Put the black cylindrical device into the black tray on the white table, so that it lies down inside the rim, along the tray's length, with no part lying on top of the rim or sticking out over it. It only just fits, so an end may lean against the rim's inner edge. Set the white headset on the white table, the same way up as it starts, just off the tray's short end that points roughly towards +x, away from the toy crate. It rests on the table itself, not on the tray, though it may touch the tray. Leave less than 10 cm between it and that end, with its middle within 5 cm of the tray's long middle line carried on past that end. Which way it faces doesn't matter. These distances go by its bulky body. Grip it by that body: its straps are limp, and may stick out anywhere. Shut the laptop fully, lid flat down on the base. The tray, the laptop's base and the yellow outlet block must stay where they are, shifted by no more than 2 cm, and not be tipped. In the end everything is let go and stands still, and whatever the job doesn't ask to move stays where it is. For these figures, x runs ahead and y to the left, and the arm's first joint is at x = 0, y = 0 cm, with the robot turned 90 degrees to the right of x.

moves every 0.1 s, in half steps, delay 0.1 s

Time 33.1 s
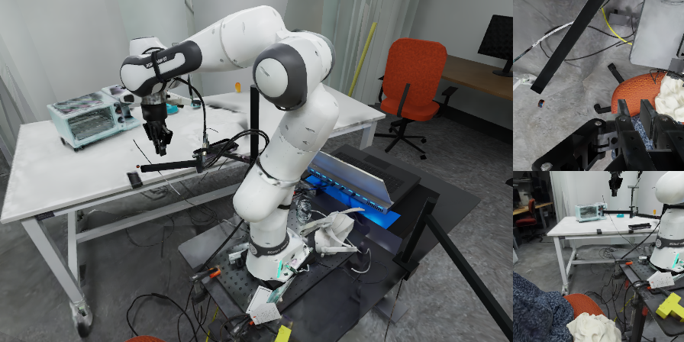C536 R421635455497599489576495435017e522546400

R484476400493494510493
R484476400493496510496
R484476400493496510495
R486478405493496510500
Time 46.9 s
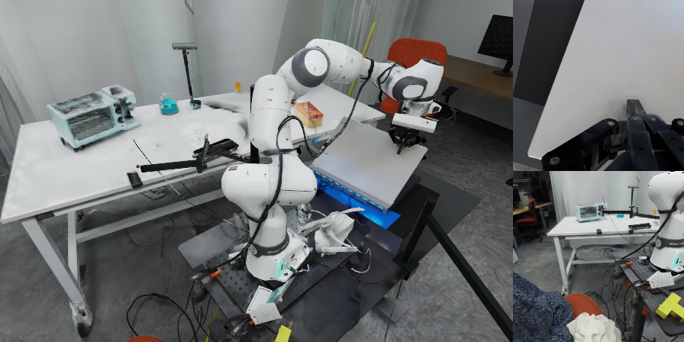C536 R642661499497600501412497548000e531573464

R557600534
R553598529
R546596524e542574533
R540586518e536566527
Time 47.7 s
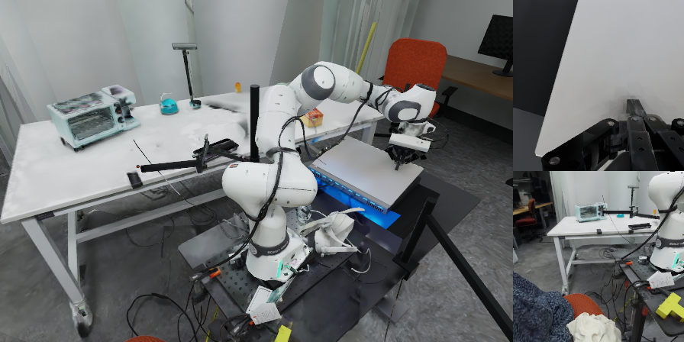C536 R649685505498600498413499549000e539588472

R526532507
R524528506
R524528506504496497500
R524528506504496497500
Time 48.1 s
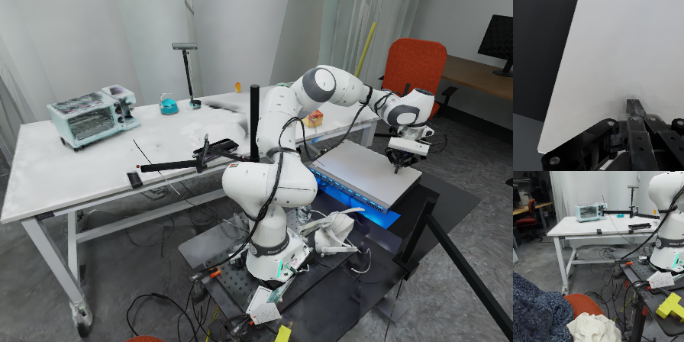C536 R649689505498600498413499549000e539590473

R524530506504496497500
R524532506504494497500
R524528506502494496500
R524522506502494496500
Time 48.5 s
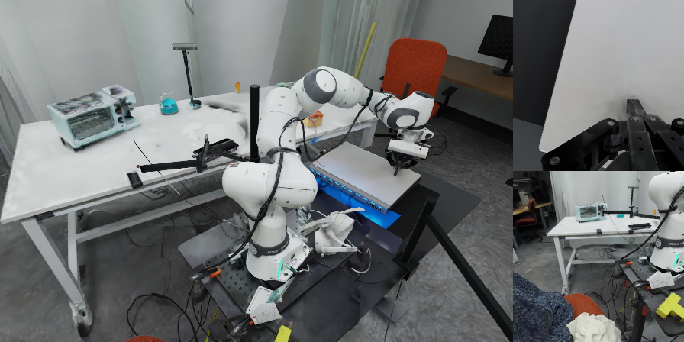C536 R649691505498600499413499549000e540591473

R521516506502494496500
R521512506504496497500
R521510506504496497500
R521510506504496497500
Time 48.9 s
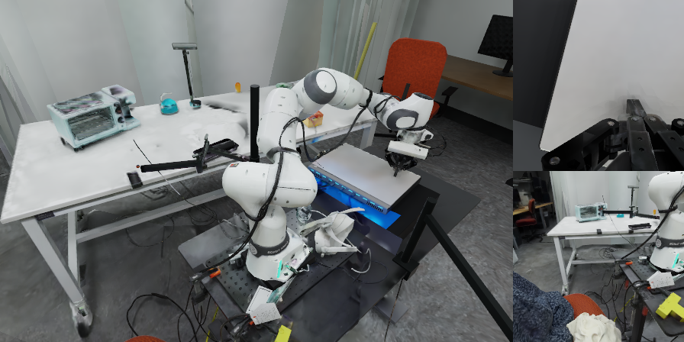C536 R650692505498600499413499549000e541592474

R520510506
R513510505
R508510502
R502510501
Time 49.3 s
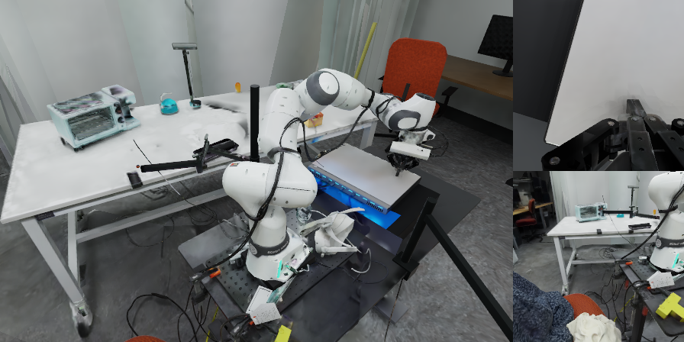C536 R652692506499600500412499548000e542592473

R500510500
R500510500
R500510500
R500508500
R500508500
R500508500
R498508499
R498508499
R498508499
R495488497498500499514
R490466493
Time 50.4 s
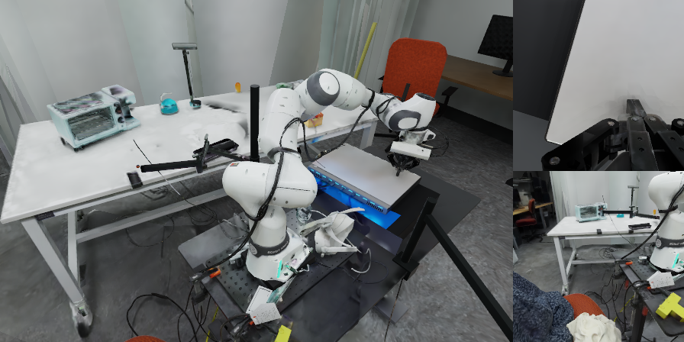C536 R652692506499600500412499547001e542592473

R479428485498500499512
R466390474
R437376452498502504510
R405376431497504510510
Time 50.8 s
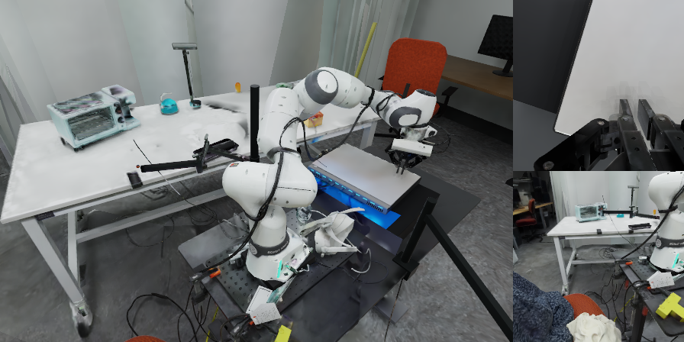C536 R653687505502600499412502547014e540590473

R408410439500504513520
R401440434502506514511
R399462426499506515509e430428471
R400472419497506514500e429436473
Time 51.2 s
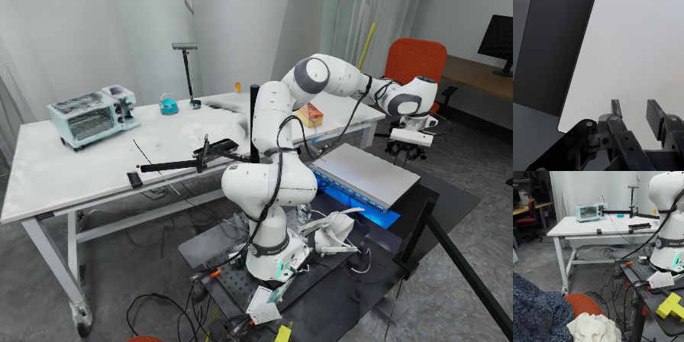C536 R646675499500600498413501549032e532581470

R394474417497506514509
R390476417497506514508
R391476419499506515507
R389478418501506516508
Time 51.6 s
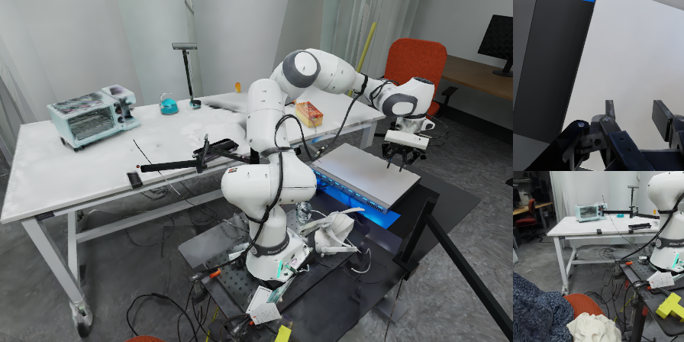C536 R636673489498600496414500551042e524576469

R390480417501506516509
R393484420502506514507
R391486419502506514509
R391488419501506516509
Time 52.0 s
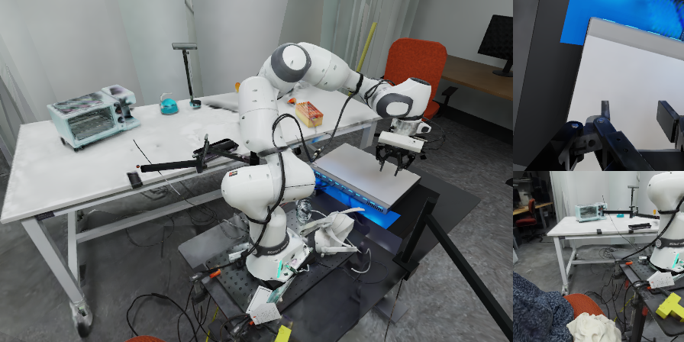C536 R626671479494600494416498554051e516571466

R393492423502506514507e440452451
R393496423501506516508e439458453
R391498419501506516508
R392500422500506518507
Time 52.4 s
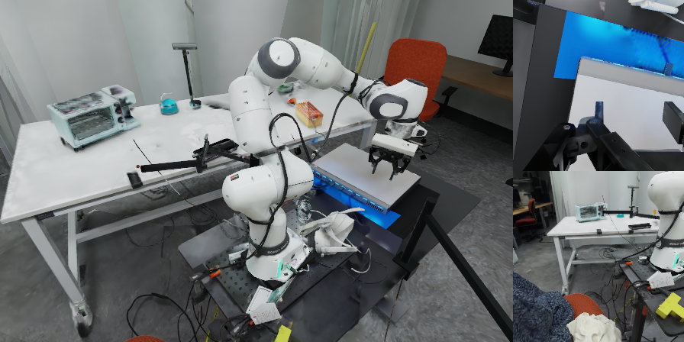C536 R617668470492599494418497557064e508566462

R388502420500506518507
R386502419499506520507
R390504421499504520506
R388506420497506519507
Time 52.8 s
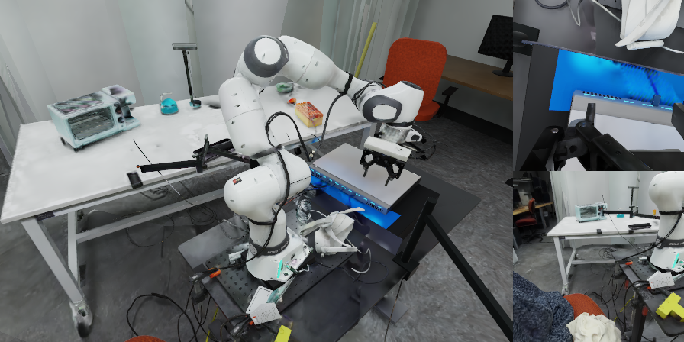C536 R606667460489599494420495559075e500564459

R387508418497506519508
R389508418495506518506
R388512416494506517505
R387514418494506517505
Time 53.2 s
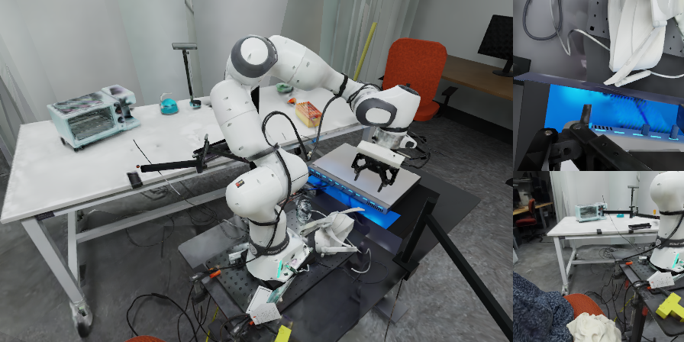C536 R596667451484599494422491562083e492564456

R390516421494504515500
R408514437495504513500
R416516446495504513500
R418518454497504514500
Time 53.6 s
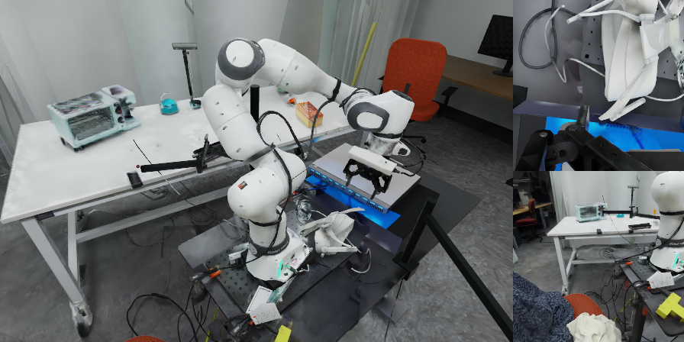C536 R587668443482598492423491564087e485566456

R421518457499502515500
R423518461499502515500
R430516466500502513500
R433516468500504513500
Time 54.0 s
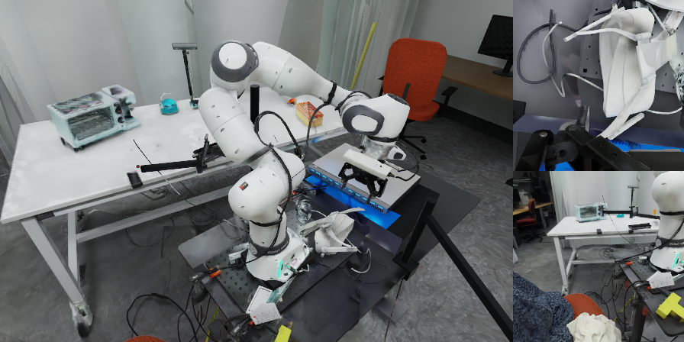C536 R582669439481598491424491564087e481567456

R436514472500504513500
R438514473502502514500
R437514474502502514500
R438514477502502514500
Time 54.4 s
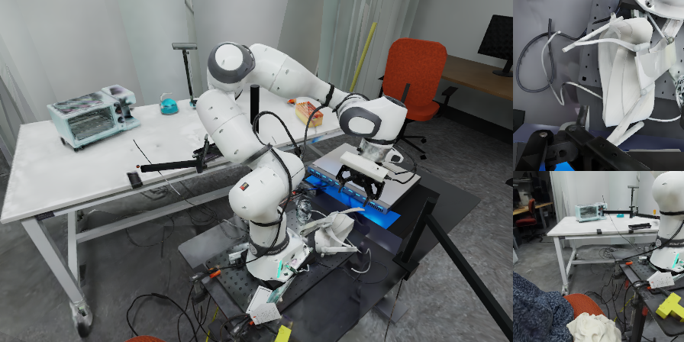C536 R580670437480598491425491565087e480568456

R443514480502502514500
R447512484503502513500
R451510486503502513500
R453510487503502513500
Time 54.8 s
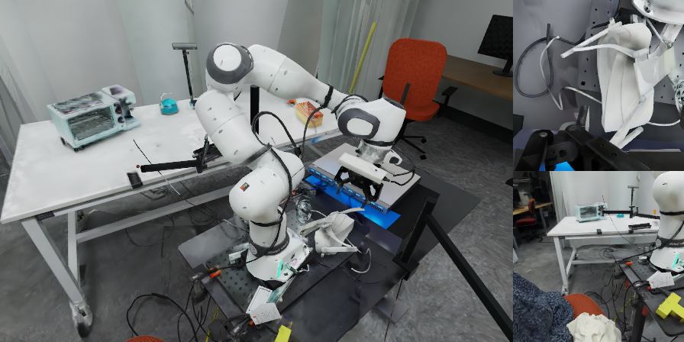C536 R579670436480597490425491565087e479568456

R453510487503502513500
R453510487503502513500
R461508489502502510500
R473506491501500507500
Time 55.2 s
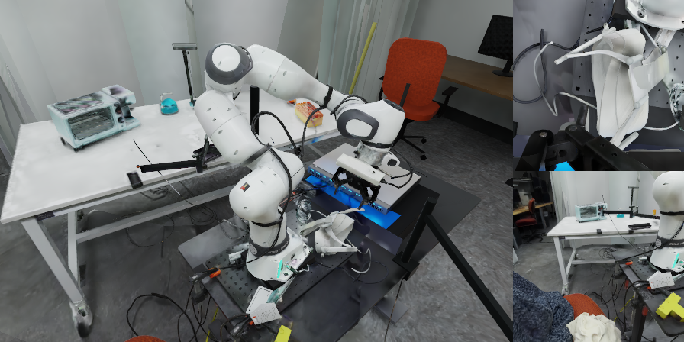C536 R574671435476597492426487566087e478568455

R486502493
R495500497
hold
hold
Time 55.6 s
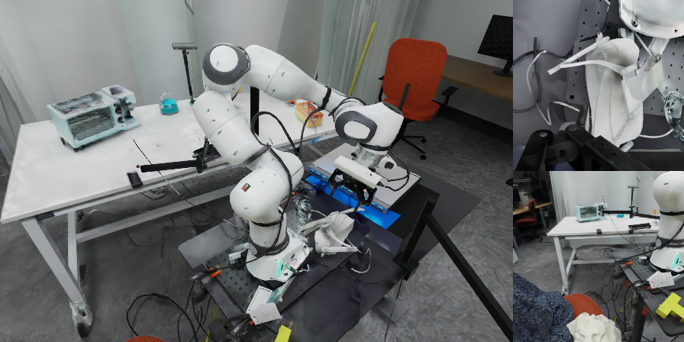C536 R572672434474596492426486566087e477568454

R504498502
R504498502
R504498502
R503498504
R503500504
R503500504
R503500504
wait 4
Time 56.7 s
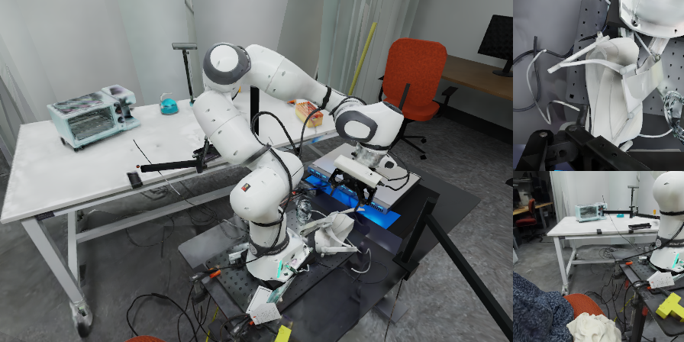C536 R572671435474596492426485565087e477568454

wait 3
R496520503496500500500
R490542506491500500500
R487562507487500500500
R486574506487502498500
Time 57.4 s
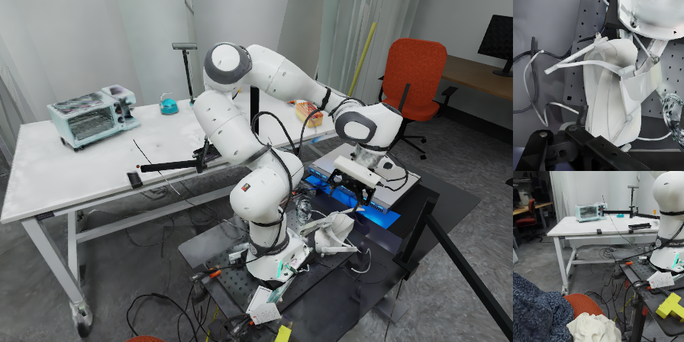C536 R571675436473596489425486564087e478568454

R485580503488504496500
R484580501491504495500
R482588495493506496500
R480594490497506496500
